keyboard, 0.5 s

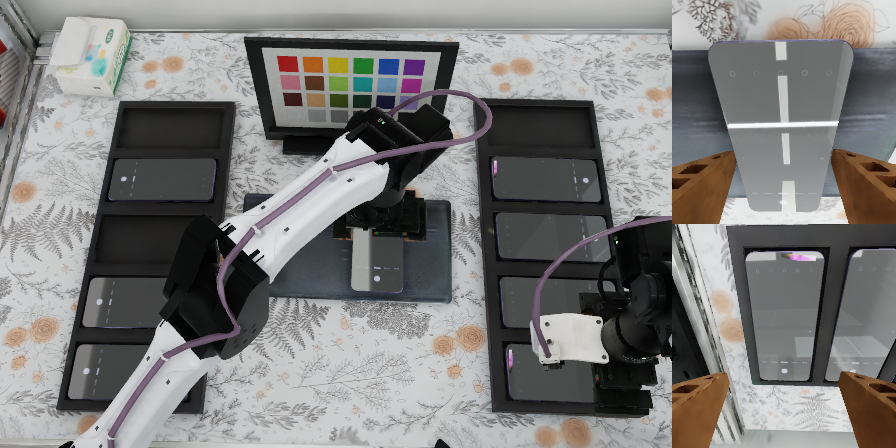R 310 770 167, 0 100 -3, 4 3 100, 87. L 46 824 366, 1 100 1, 100 -1 -5, 75. Camera 863, -2 91 42, 100 2 0

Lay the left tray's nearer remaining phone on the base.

L> a1 f20 s5 k2 j1 x9
